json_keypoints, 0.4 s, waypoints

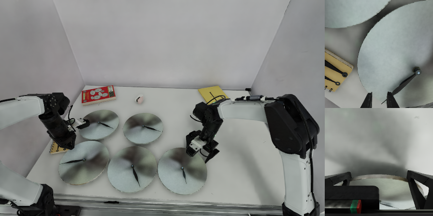R 267 -131 27, -28 28 -92, -68 -73 -2, 96. L 242 413 86, 1 -2 -100, -58 -82 1, 20. Camera -148 9 691, 73 3 -69, 5 -100 1
{"right": {"points": [301.2, -165.3, 137.2, 306.7, -89.0, 28.1, 227.8, -173.5, 26.3]}, "left": {"points": [241.0, 415.5, 205.6, 230.1, 397.1, 85.9, 253.1, 429.5, 85.4]}}

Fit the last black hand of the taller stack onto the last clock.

{"right": {"points": [295.0, -162.4, 134.8, 295.6, -87.3, 24.8, 219.5, -174.2, 25.7]}, "left": {"points": [247.0, 451.6, 195.5, 243.9, 431.8, 75.6, 253.8, 469.3, 75.4]}}
